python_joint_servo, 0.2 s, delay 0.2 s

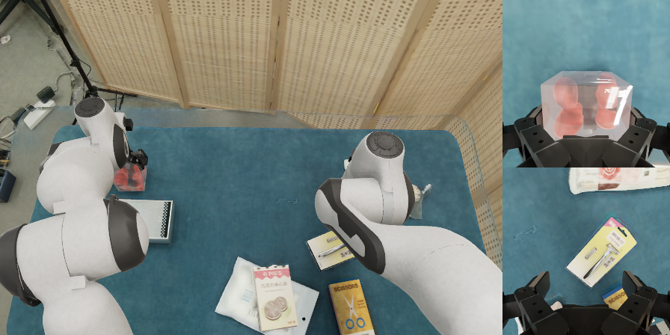R joints 5 -9 -1 -144 0 134 -17, 447 -216 206, 0 0 -100, -41 -91 0, 85. L joints 12 31 4 -110 -3 141 -30, 610 420 80, 1 1 -100, 5 -100 -1, 85. Camera 67 34 1179, 45 0 -89, 2 -100 1
right.servo_j([0.087, -0.165, -0.010, -2.508, 0.001, 2.341, -0.289])
right.gripper.move(0.085)
left.servo_j([0.213, 0.535, 0.063, -1.912, -0.050, 2.459, -0.530])
left.gripper.move(0.085)

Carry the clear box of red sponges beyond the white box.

left.servo_j([0.207, 0.389, 0.070, -1.949, -0.036, 2.336, -0.538])
